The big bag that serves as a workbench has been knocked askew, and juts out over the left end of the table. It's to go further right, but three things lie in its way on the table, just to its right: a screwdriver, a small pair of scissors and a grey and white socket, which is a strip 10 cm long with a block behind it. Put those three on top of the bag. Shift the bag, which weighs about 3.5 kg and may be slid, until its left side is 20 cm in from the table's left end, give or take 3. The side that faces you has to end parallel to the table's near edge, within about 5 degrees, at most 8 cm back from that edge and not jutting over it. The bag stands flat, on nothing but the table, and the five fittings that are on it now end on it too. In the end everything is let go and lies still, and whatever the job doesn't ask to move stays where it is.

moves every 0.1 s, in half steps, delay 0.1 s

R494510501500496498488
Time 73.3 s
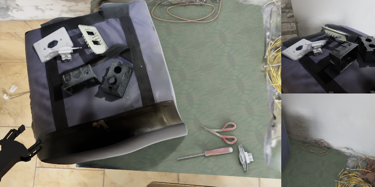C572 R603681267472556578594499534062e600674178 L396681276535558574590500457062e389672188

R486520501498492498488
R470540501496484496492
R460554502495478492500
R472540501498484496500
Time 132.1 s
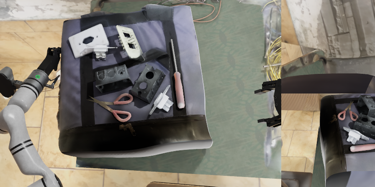C572 R537669284441581500500500600061e603633245 L393721354516554583528417549000e404687238

L542512494496510496500
L544512495496510496500
L542514496497508494500
L542514496497508494500
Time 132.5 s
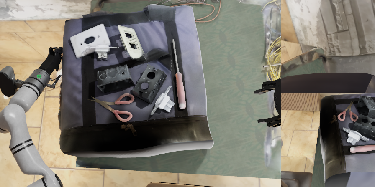C572 R537669284441581500500500600061e603633245 L394721354517554582529417548000e404687238

L540512494495508494500
L535512492495508494500
L533512492496508496500
L531512493496506496500
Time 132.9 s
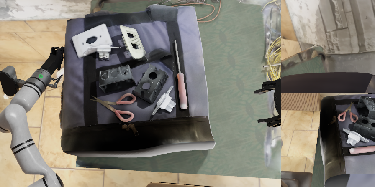C572 R537669284441581500500500600061e603633245 L396721354518554582529417548000e404688238

L529512493496506496500
L530512495496506496500
L530512495496506496500
L529512493496506496500
L529512493498506496500
L535512486498508496500
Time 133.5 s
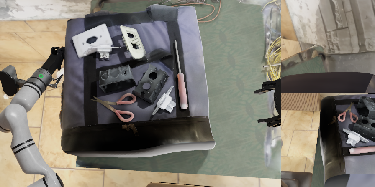C572 R537669284441581500500500600061e603633245 L396721354518554582530417548000e404688238

L540512480495510494500
L553512464495512494500
L563512453496512496500
L575514450496512496500
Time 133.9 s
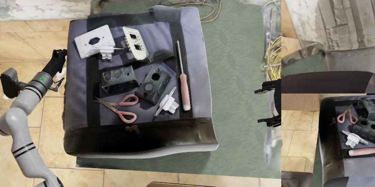C572 R537669284441581500500500600061e603633245 L400720350520554582531417547000e405690234

L579516449495512494500
L582516453495510494500
L584518457495510494500
L589516465495510494500
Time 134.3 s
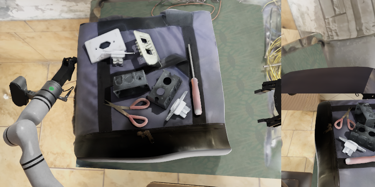C572 R537669284441581500500500600061e603633245 L410720343522554581532417546000e409695228

L593516468495510494500
L598514474495512494500
L598514478495512492500
L593512482495512492500
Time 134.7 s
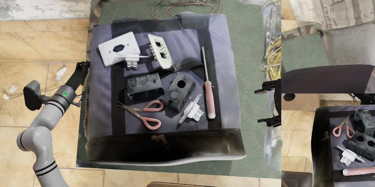C572 R537669284441581500500500600061e603633245 L422721339525554581533417545000e414699225

L583510487495512494500e510506495
L567508489495510494500e499500494
L557508490498510496500
L548506495498508496500
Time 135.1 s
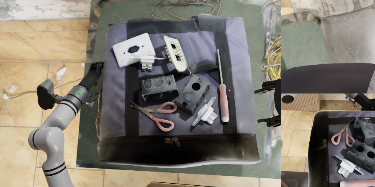C572 R537669284441581500500500600061e603633245 L431722338529554579533417545000e416700224

L548506495498508496500
L548504495498508496500
L548504493497508494500e490496497
L546504493497508494500e483494496
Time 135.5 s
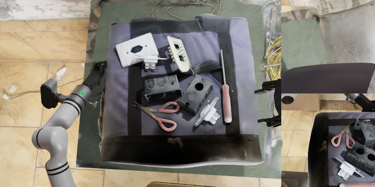C572 R537669284441581500500500600061e603633245 L434722339529554579534417544000e417700225

L539504492498508496500
L536504494498506496500
L532504495498506496500
L534504494498506496500
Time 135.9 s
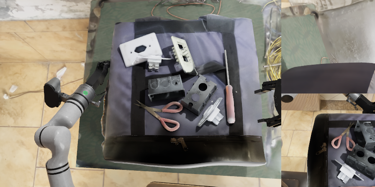C572 R537669284441581500500500600061e603633245 L436722339530554579534417544000e415699224

L536504494498506496500e490496499
L536504494498506496500e490496499
L529504491498508496500
L523504492498506496500
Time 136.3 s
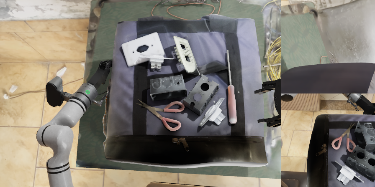C572 R537669284441581500500500600061e603633245 L438722339531554578534417544000e414698224

L523504492498504496500
L523504492498504496500
L523504492498504496500
L525504491498504496500
